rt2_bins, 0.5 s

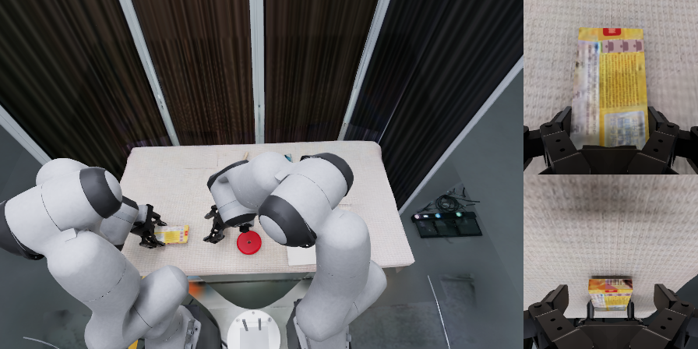R 329 146 61, 0 70 -71, -100 0 0, 85. L 330 323 17, 0 -50 -87, -100 0 0, 68. Camera -159 -43 1137, 56 -3 -83, -5 -100 0

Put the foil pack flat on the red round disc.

0 128 128 128 128 128 128 0 128 128 145 127 127 128 169
